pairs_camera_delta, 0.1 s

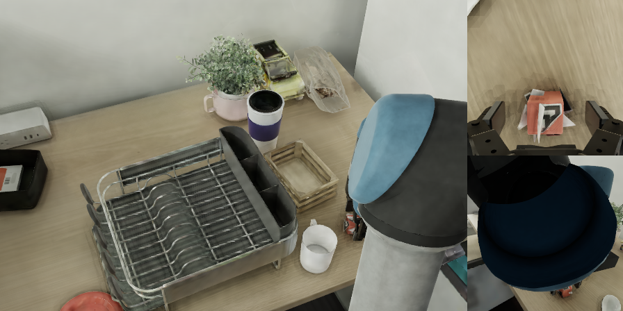R 271 150 1156, 1 68 73, 5 73 -68, 72. Camera 972, 0 -68 -73

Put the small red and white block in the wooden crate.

position x=-1 y=+1 z=+2 rotation rx=+0.0 ry=+0.0 rz=-0.1 grip=-40
